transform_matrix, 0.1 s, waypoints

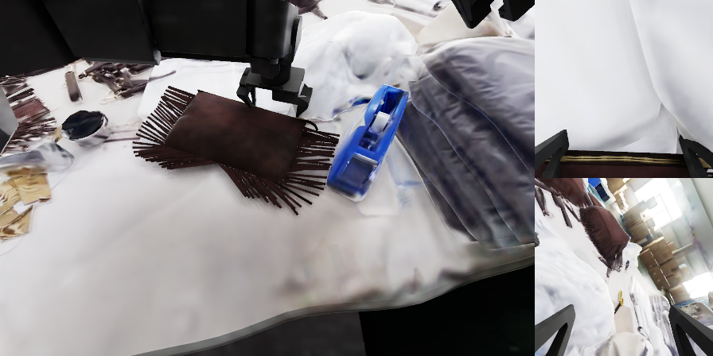R 551 -188 296, 94 34 -10, 26 -48 84, 85. L 589 12 24, 11 -4 -99, -27 -96 1, 99. Base. Camera 218 23 337, 52 1 -86, 2 -100 0
right matrix: -0.234 0.261 0.936 0.551 0.807 -0.484 0.337 -0.188 0.541 0.835 -0.097 0.296; gripper: 0.085
left matrix: 0.958 -0.266 0.107 0.589 -0.264 -0.964 -0.038 0.012 0.113 0.008 -0.994 0.024; gripper: 0.099
base: 0.000 0.000 0.000

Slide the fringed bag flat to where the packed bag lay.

right matrix: -0.240 0.268 0.933 0.551 0.806 -0.481 0.345 -0.188 0.541 0.835 -0.101 0.296
left matrix: 0.945 -0.309 0.110 0.576 -0.306 -0.951 -0.046 0.010 0.119 0.010 -0.993 0.024
